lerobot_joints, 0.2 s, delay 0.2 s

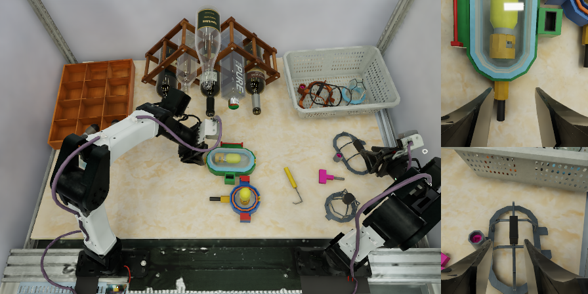R joints -52 89 28 31 -72 -24, 305 -445 97, 92 36 -17, 35 -93 -8, 34. L joints -27 106 75 -40 39 55, 307 54 75, -7 -67 -74, -100 1 9, 46. Camera -153 -37 957, 48 4 -87, 0 -100 -4
{"right_j1.pos": -51.6, "right_j2.pos": 89.0, "right_j3.pos": 28.0, "right_j4.pos": 31.3, "right_j5.pos": -71.6, "right_j6.pos": -24.2, "right_grip.pos": 39, "left_j1.pos": -27.4, "left_j2.pos": 106.0, "left_j3.pos": 75.0, "left_j4.pos": -40.4, "left_j5.pos": 38.8, "left_j6.pos": 54.8, "left_grip.pos": 53}

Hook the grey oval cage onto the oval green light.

{"right_j1.pos": -51.6, "right_j2.pos": 89.0, "right_j3.pos": 28.0, "right_j4.pos": 31.3, "right_j5.pos": -71.6, "right_j6.pos": -24.2, "right_grip.pos": 37, "left_j1.pos": -21.6, "left_j2.pos": 103.6, "left_j3.pos": 66.4, "left_j4.pos": -27.7, "left_j5.pos": 51.8, "left_j6.pos": 59.6, "left_grip.pos": 52}
